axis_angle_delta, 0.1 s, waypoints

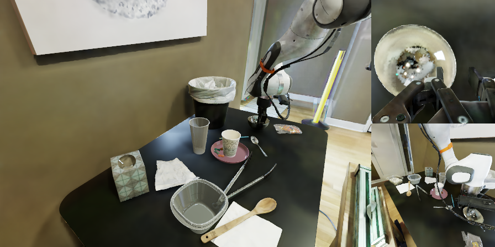R 515 -384 77, 7 -12 -99, -50 86 -14, 39. Camera 224 569 568, 59 -65 -47, -75 -66 -4

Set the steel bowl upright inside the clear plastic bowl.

position: 0.2 -0.6 -2.2; rotation: -0.58 -0.43 0.69 0.4; gripper: 3.9
